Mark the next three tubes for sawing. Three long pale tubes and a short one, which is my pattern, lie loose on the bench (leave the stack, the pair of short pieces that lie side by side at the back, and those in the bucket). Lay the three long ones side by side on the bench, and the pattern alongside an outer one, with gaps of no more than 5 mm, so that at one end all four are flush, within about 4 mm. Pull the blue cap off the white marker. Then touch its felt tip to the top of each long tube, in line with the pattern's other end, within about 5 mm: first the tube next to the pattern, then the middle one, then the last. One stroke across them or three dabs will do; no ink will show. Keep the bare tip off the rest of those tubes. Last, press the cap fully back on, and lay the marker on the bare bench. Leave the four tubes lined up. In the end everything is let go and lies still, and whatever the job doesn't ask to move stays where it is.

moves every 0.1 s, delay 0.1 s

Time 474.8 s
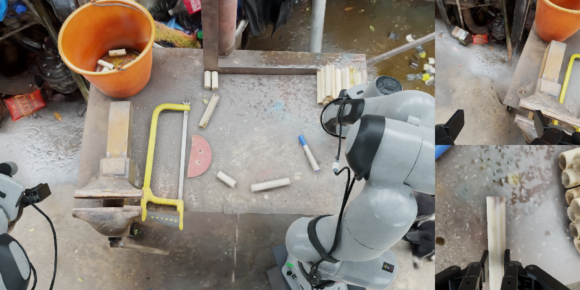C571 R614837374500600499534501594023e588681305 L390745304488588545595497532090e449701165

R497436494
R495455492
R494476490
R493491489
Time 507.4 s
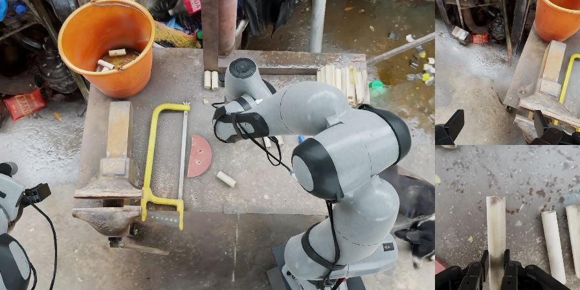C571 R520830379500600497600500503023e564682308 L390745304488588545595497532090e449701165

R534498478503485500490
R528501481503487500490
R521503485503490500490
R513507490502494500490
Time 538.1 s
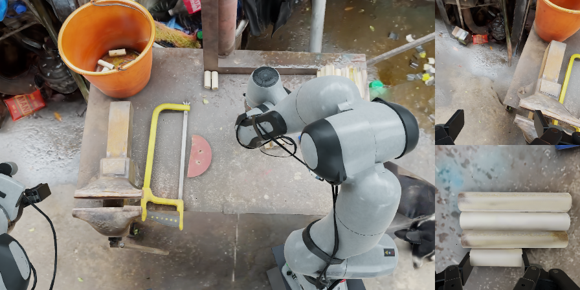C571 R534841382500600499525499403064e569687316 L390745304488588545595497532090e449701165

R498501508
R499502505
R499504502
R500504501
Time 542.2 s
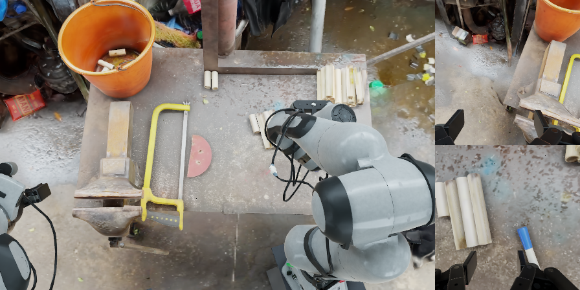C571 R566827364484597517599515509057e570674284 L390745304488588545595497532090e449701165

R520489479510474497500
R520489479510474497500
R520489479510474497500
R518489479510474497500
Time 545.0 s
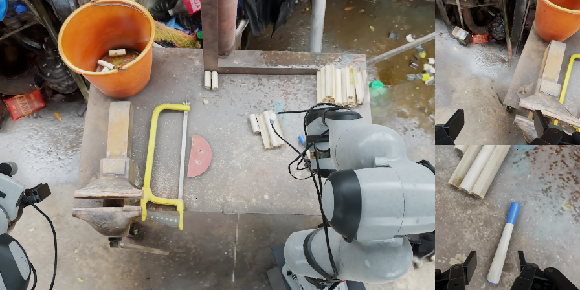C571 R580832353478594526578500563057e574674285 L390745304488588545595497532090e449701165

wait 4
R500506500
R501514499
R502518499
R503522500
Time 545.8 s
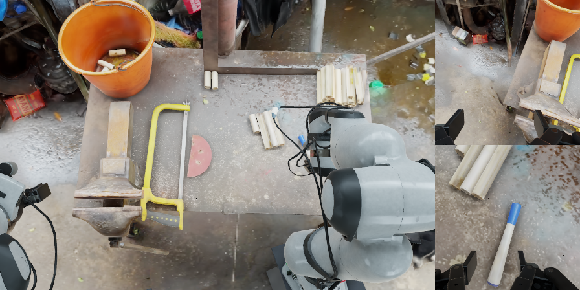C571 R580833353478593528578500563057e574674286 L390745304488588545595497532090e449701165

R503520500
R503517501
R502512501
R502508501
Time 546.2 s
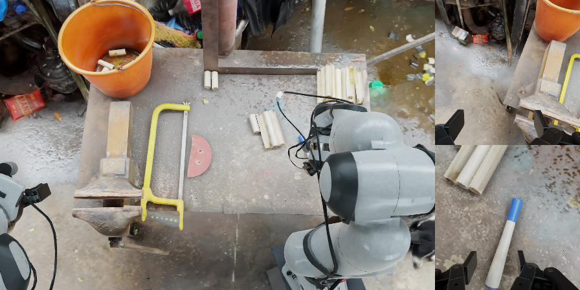C571 R580838352478594527578500563057e574676293 L390745304488588545595497532090e449701165

R502505500500501499493
R502503499500501499493
R502502499500500499486
R502502499499500499493
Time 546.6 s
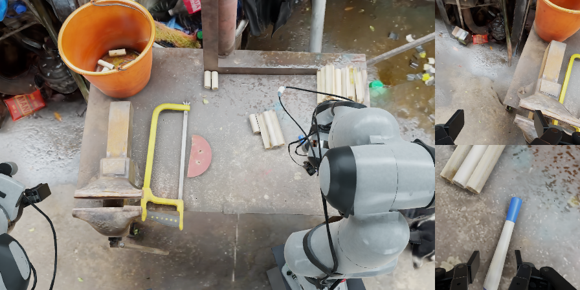C571 R580839353478594528578500562049e574676296 L390745304488588545595497532090e449701165

R502502499499500499486
R502502498499500499492
R502502498499500499486
R502502498499500499493
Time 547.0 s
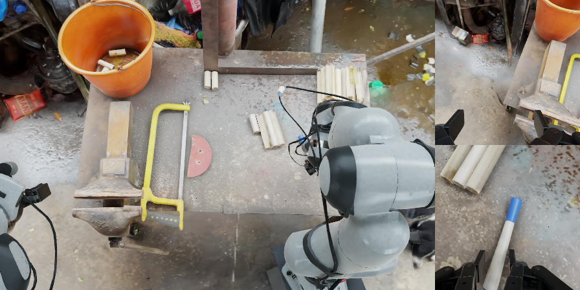C571 R580839353478594528578500563035e574676296 L390745304488588545595497532090e449701165

R502501499499500499486
R501500499499500499492
R501499500500500500473
R500499499500500500479
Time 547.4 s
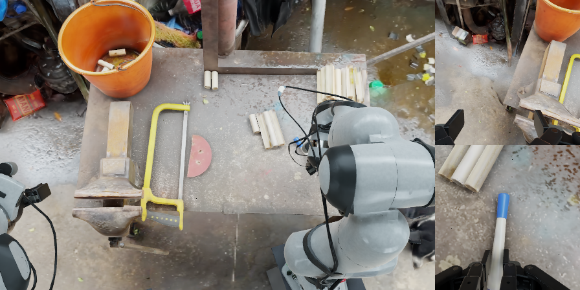C571 R581839353479594527578500562020e574677296 L390745304488588545595497532090e449701165

R499497499499500500480
R499496499499500500482
R499484499500500500482
R499472499500500500482
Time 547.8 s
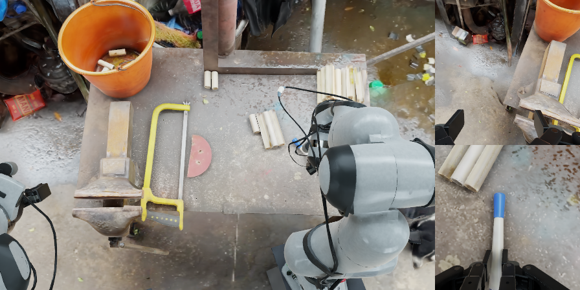C571 R581839353479594526578500563018e574676295 L390745304488588545595497532090e449701165

R498461499
R496451497
R495457494504501501490
R495466490504501502490
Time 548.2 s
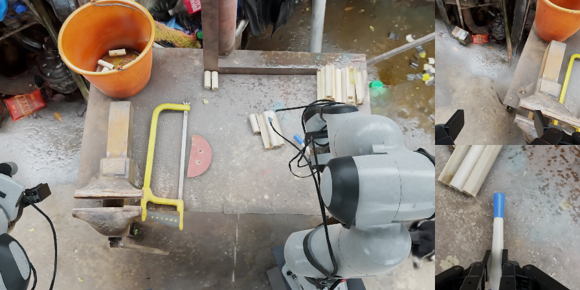C571 R582833355480595523578501563018e574675289 L390745304488588545595497532090e449701165

R496478488504500502490
R497487488
R496492490
R496493492
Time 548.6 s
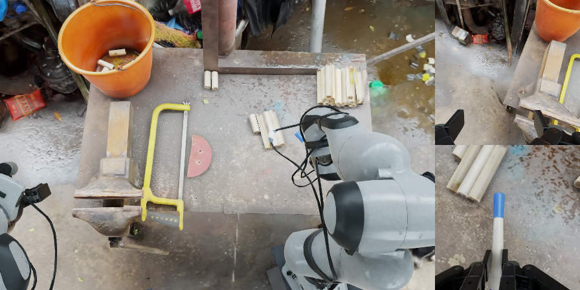C571 R582828354480594526578499562018e574673279 L390745304488588545595497532090e449701165

R497492495
R497491498
R498491501
R498494501
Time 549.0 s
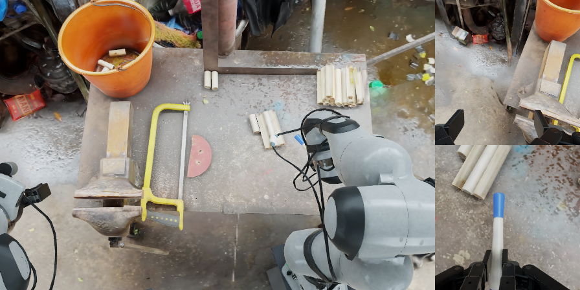C571 R581828352479594526578500563018e574673277 L390745304488588545595497532090e449701165

R499497501
hold
R500502501
R500503501
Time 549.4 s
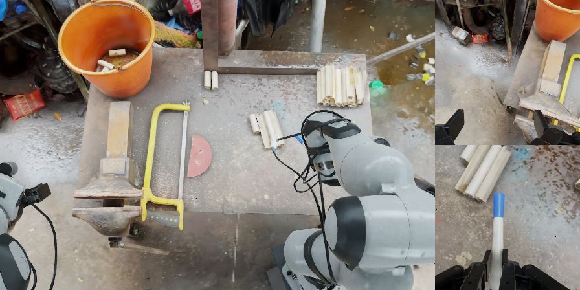C571 R581826352478594528578499563018e574672273 L390745304488588545595497532090e449701165

R500503501
R500503501
R500503501
R500503501
R500503501
R500503501
R489499509498492498490
R477495516497484497490
R471493520497481497490 L512506507499504500460
R472492522498482497490 L524512515499509499460
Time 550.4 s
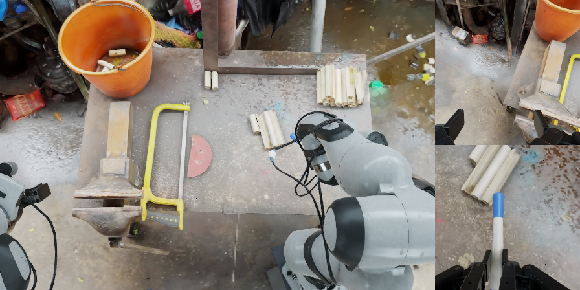C571 R575825355477595523570500572018e573672273 L390745304488588545595497532089e448701165

R476492520499483498490 L535519522498513499460
R486495515499488499490 L532518521498512499473
R487495515499488499490 L533520524499513499489
R486495517499487499490 L533521525499514498500
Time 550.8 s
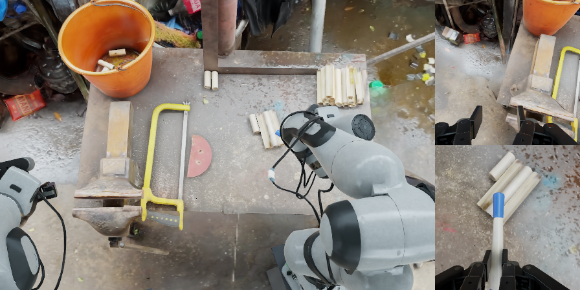C571 R568822358476595518558499581018e572672273 L398748307492589544597497523048e444699165

R482495519499485499490 L537522527500516498500
R485496517499488499490 L530519522500513498500
R484496518499487500490 L532519523500513499500
R483496518499486500490 L534520524500513499500
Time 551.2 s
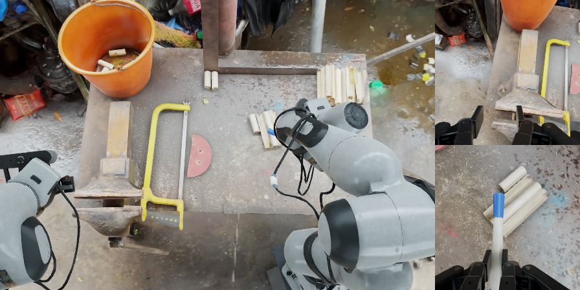C571 R562820362475596514545499589018e571673274 L408754314500590543600496509046e436695169

R480494520499484500490 L538522527501515498500
R485496518499487500490 L531519522501512498500
R484495518500486500490 L532520523501513498500
R482495519500485500490 L533520523501514498500
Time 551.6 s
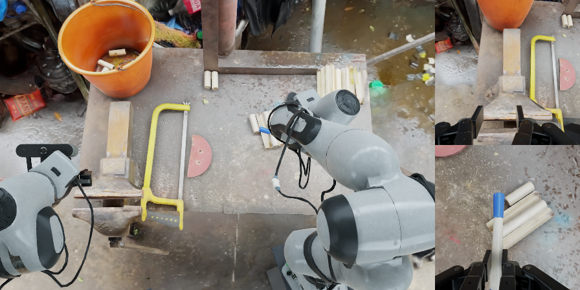C571 R557819365474596510534500594018e571673277 L416758319505590543600495498046e431691173

R479494520500483501490 L537521526501515498500
R482496518500486501490 L530518521501512498500
R481496519500485501490 L531519522501512498500
R480496519500483501490 L532519524501514497500
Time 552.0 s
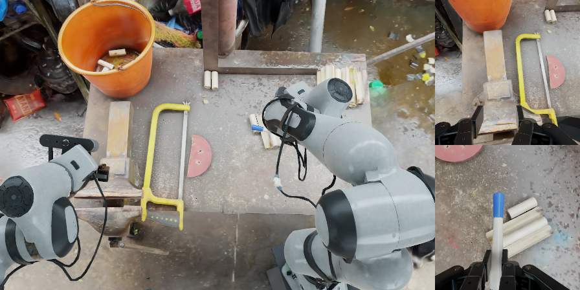C571 R552817369473596506522500597018e571673279 L426763325511590542599495486046e426686180

R476494520500481502490 L536520527502515497500
R480495518500484502490 L529516523501512497500
R480495519500484502490 L530517524501512497500
R479495520500483502490 L531517526501513497500
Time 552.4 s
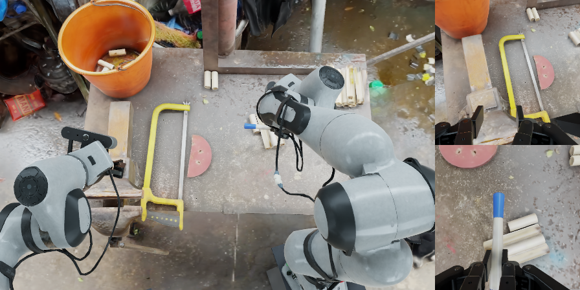C571 R546815372472596501508501600018e570673283 L435769330518590541596493473046e422681188

R476494521500481502490 L535519529502515497500
R480496519500485502490 L528516525502512498500
R479496520500484503490 L529518526502512498500
R478496520500483503490 L531518527502512498500
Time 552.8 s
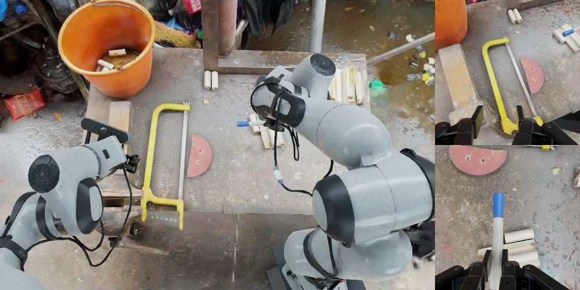C571 R541813376472596497494502600018e570674287 L444773336525589539592491461046e418677199

R475494521500481503490 L535519528503514498500
R480495519501485503490 L528516524503511498500
R480496518501486503490 L528518525503511499500
R482496517501486503490 L529519527503512499500
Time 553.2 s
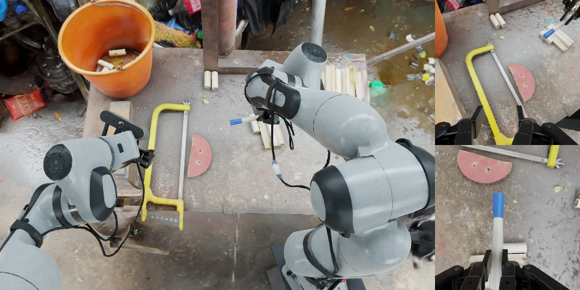C571 R535811379471595492480502598018e570675291 L454778342532587537586490450046e417674211

R481496517500485503490 L534520529504514498500
R484496515500487503490 L526517525504511499500
R486497515500489503490 L527519526504510499500
R488498513501490502490 L528520527504511499500
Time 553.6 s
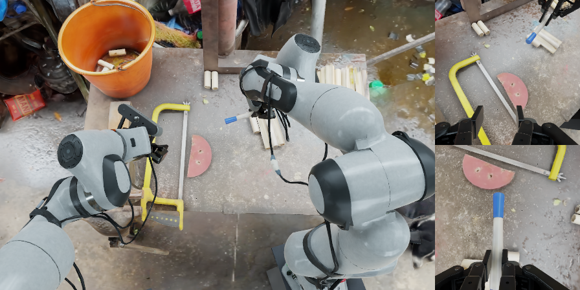C571 R530809382470595489469501595018e569676295 L464783348539585535578489438046e420673225

R489498512501491502490 L532521529505513499500
R491499510501492502490 L524518525505510500500
R492499509500493502490 L526519526505510501500
R494499508500494502490 L528520527505511500500
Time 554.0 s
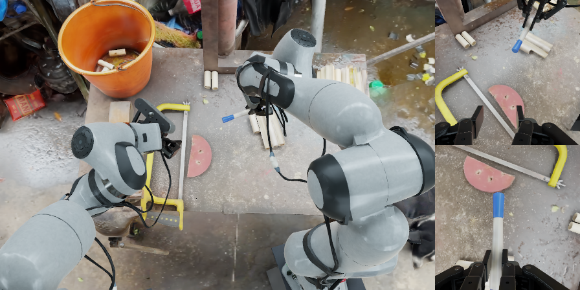C571 R528809384470594487464501593018e569677297 L473787354545583533571490430046e425673234

R495499508501495502490 L532522529505512499500
R495500507501496501490 L524519524504510500500
R496500506501496501490 L525521526505510500500
R496500506501496501490 L527521527505511500500
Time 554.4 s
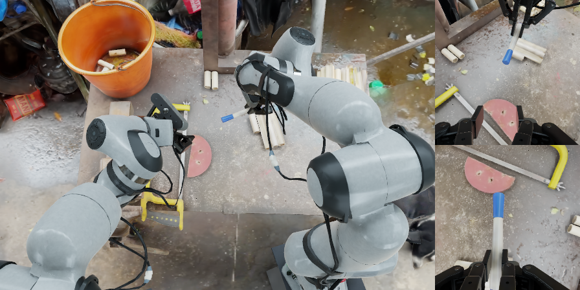C571 R528809384469594487463501593018e569677298 L482792360550581531562492422046e435675243

R496500506501496501490 L532522528506512499500
R497500506500497501490 L525519523505509499500
R498500504 L524520522505508499500
R500500503 L521519520504508499500
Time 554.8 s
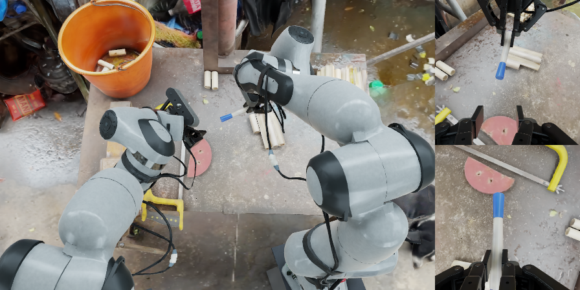C571 R527809385469594486460500592018e569677298 L491796366555578529553495415046e444679251

L518517519504508499500
L515515518504506499500
L510512515504504499500
L508511512503504499500
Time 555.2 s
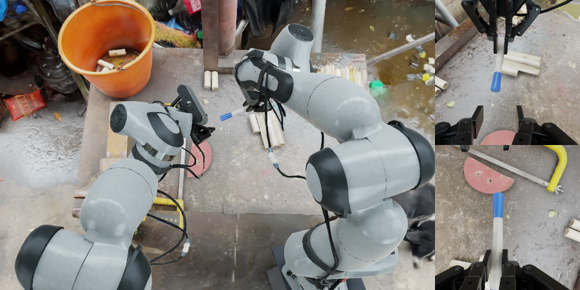C571 R527809386469594486459500591018e569678300 L497800370558577528546497411046e449682257

L507510510503503499500
L506509509502503499500
L505509509502502499500
L505509509502502499500
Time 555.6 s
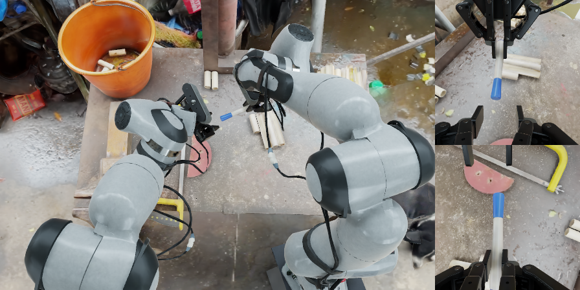C571 R527809386469594486459500591018e569678300 L500802372560576527542498409046e452684260

L503508507
L502508507502502499500
L501507506
L500506505
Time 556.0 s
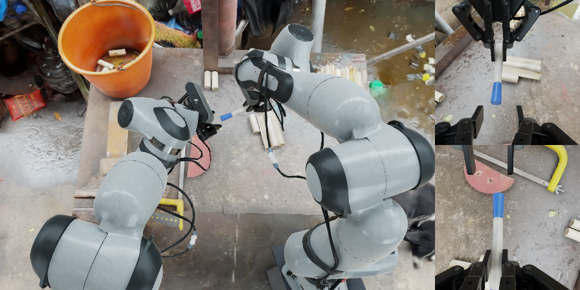C571 R527809386469594486459500591018e569678300 L502803373561575526541499409046e453685261

L498506504
L498505503
L498505503
L498505502
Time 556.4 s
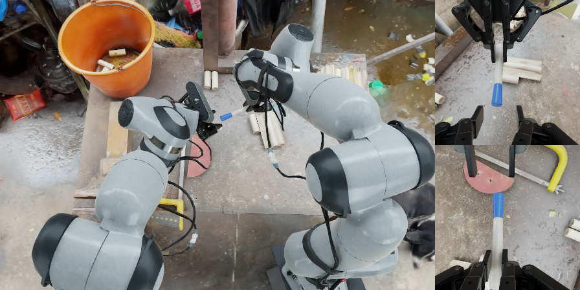C571 R527809386469594486459500591018e569678300 L502803374561575527540499408046e453686262

L498504502
L499502501
hold
hold
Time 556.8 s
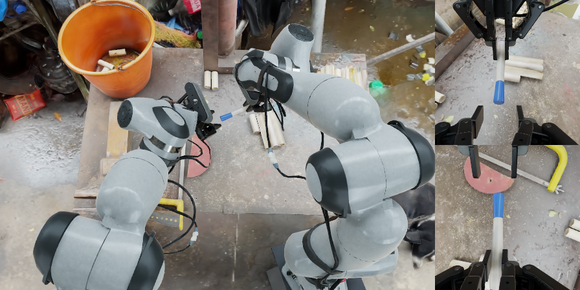C571 R527809386469594486459500591018e569678300 L501804374561574527540500409046e454686263

hold
hold
hold
hold
hold
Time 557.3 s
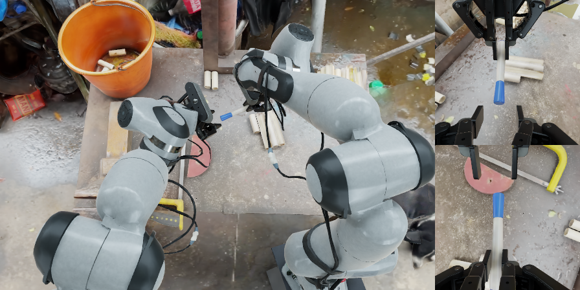C571 R527809386469594486459500591018e569678299 L502804375561574527540500409046e454687263

R501501498
R501501498 L508504503
R501501498 L517509508501500500500
L521512510
L521515513
L515515513502500501500
L510513512
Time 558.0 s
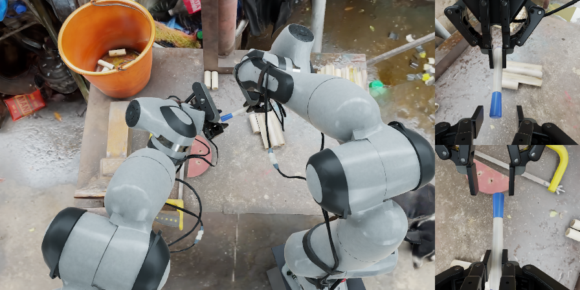C571 R527809385469594485459501591018e569678299 L508806376563573526540499408046e456689265

L505509510
L501505508
L499502506501499502495
L498501505501499502495
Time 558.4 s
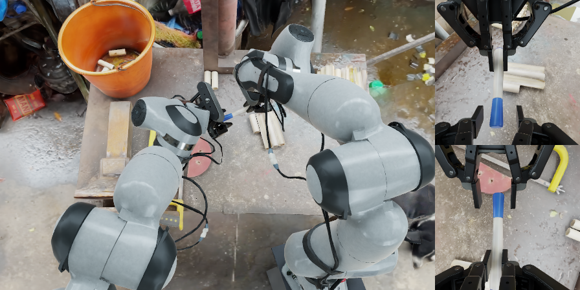C571 R527809385469594486459501591018e569678299 L510809378563573527539500408046e458691267

L498502504501499502489
L498502503500499501494
L499503501500500501489
L499502501500500501495
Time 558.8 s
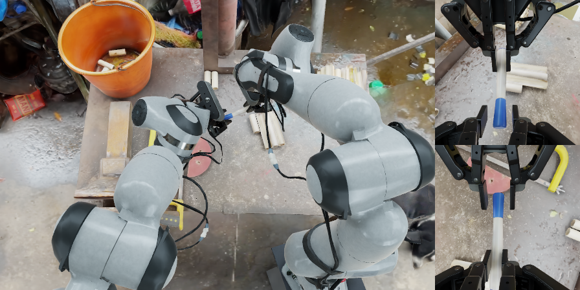C571 R527809385469594486459501591018e569678299 L510809378562573528540501408036e459691267

L500502501500500501490
L500501500500500500495
L500500499500500500490
L500500499500500500494
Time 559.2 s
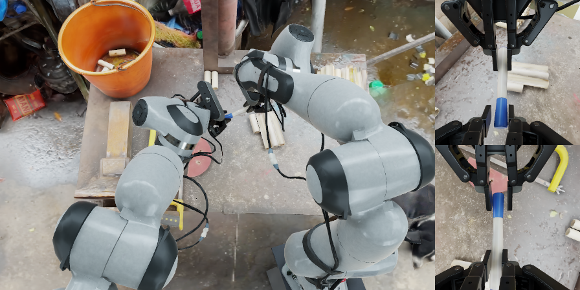C571 R527809385469594486459501591018e569678299 L510809379562574528540501408025e459691267

L500499499500500500475
L500499499500500500479
L499499500500500500480
L499499500500500500483
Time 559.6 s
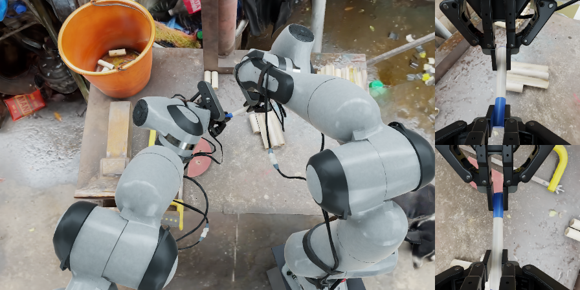C571 R527809386469594486459500591018e569678299 L510809379562574528540501408017e459691267

R505501502 L494499497500500500483
R510501505 L488499495500500500483
R516501507 L482499492
R521501509 L478498490
R522501510 L476498490
R525501511 L473498488
R528501513 L469498488
R530501514 L466498487
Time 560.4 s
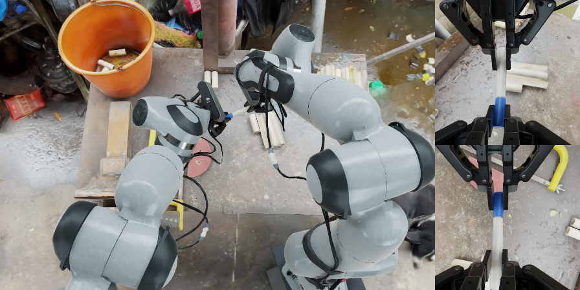C571 R527809385469594486460501592018e569678299 L510809379562573528539501408017e459691267

R532501515 L464499486
R534502517 L461499485
R533502515 L462499484
R519501511 L476495484
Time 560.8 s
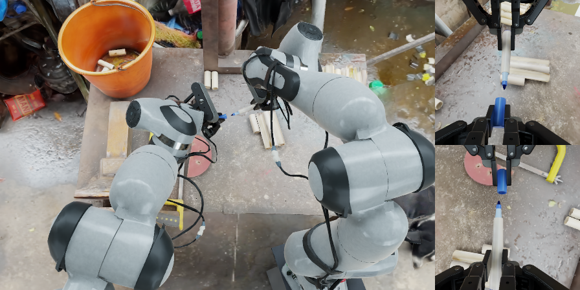C571 R536809388469594487462500593018e570678299 L502811378561574529541502409017e457690267

R506501507500497501490 L490493485
R499501505499496501490 L498492486
R498501504499496501490 L499493487
R498501504499496501490 L499494488
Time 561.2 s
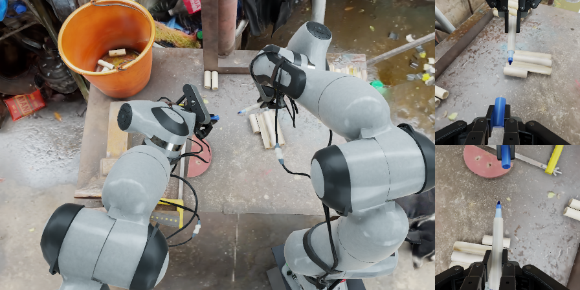C571 R538809389469594488463500593018e571678299 L500810377561574529541502409017e455689267

R498501504499496501490 L499494488
R498501505499497501490 L500494488
R498502505 L500495491
R499503504 L500496494
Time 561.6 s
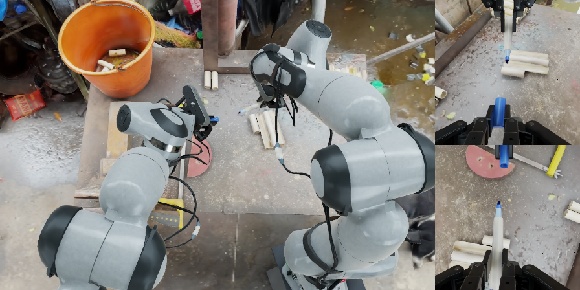C571 R537808389469594487460500592018e571678300 L500809375561574528541502409017e454688265

R500504503 L499499498
R500503501
L500502502
L500502502
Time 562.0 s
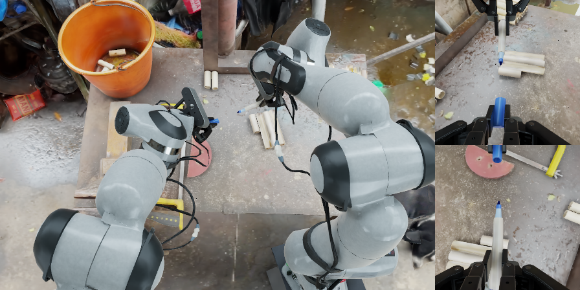C571 R537809390469594486460500591018e571679302 L499808374562573528540501408017e453687264

R500498499 L501502502
R500498499 L501502503
R500498499 L500502503
R500498499 L500502503
R500498499 L500502503
R500498499 L500502503
R501498499 L500502503
R501498499 L500502503
R501498497495506498490 L500502503
R502497495489512496490 L501502503
R502497494485517494490 L501501502
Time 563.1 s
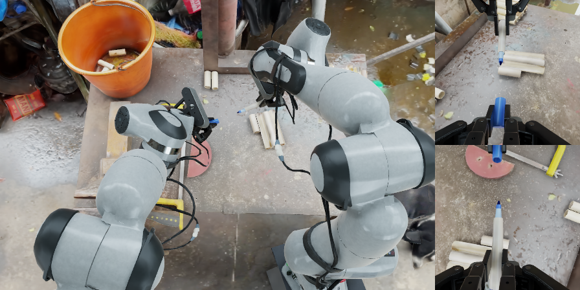C571 R537809390469594484461503592018e571679302 L499809374562574528540501408017e453687264

R501498497483520493490
R501501499482521492490
R501505500482521491490
R501508501482521490490
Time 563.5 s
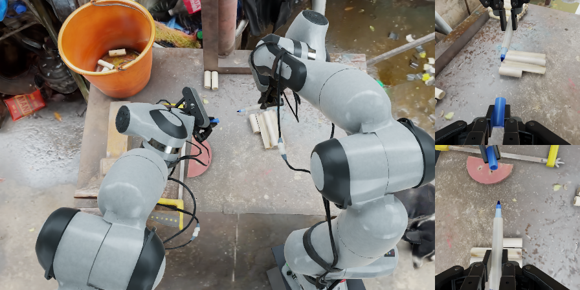C571 R538806386472593475479520596018e571679303 L500809374562574528540502408017e454688265

R500509501481521490490
R499509501481520489490
R498508502482520488490
R498508502482519487490
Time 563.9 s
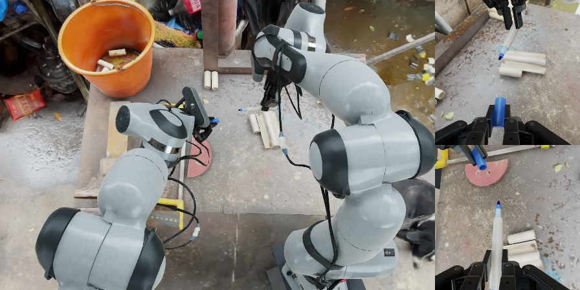C571 R539806385475590464502538592018e572682308 L500809374562574528540502408017e454688265

R497508502483519486490
R498508501483519485490
R498508501483519485490
R498508501483518484490
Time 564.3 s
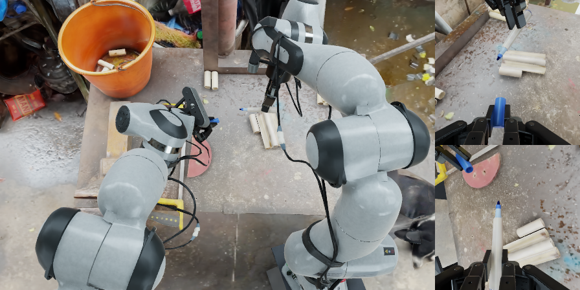C571 R540805383479585452527553580018e571685314 L500809374562574528540502408017e454688265

R498508501484517483490
R498508501484517482490
R498508501484517482490
R498508501485516481490
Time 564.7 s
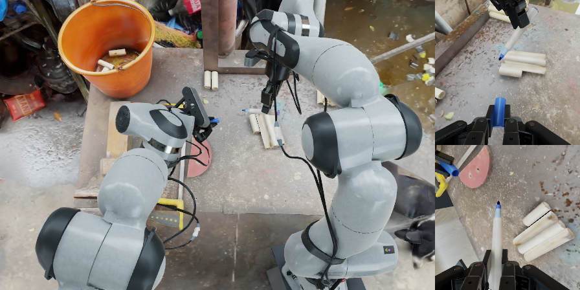C571 R541805381482580443547558567018e570688319 L500809374562574528540502408017e454688265

R498508502485516481490
R498508501485515480490
R498508501485515479490
R498509501486514479490
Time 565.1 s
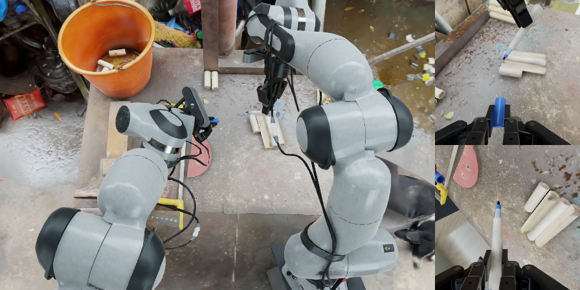C571 R541804379486573433569556546018e568693325 L500809374562574528540501408017e454688265

R498509501486513478490
R498509501486513477490
R498509501486512477490
R497509501487512476490
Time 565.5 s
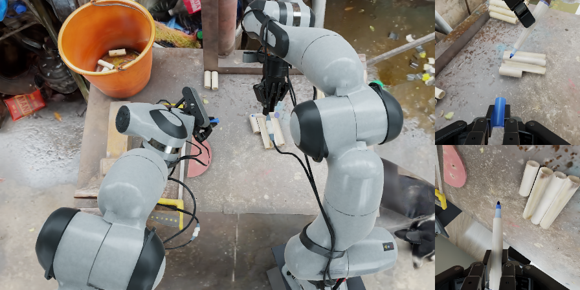C571 R542803378490566426583547530018e566698330 L500809374562574528540501408017e454688265

R498509501487511476490
R498509501488510475490
R498509501488510475490
R497514502489510476490
